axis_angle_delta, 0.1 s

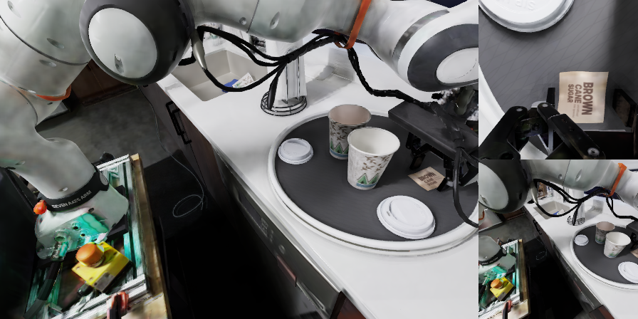R 705 -347 28, 0 0 -100, 13 99 0, 64. Camera 253 -518 447, 21 72 -67, 90 -41 -15

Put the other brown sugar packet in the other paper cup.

position: -0.2 0.0 0.1; rotation: -0.73 0.66 0.18 0.3; gripper: 6.5
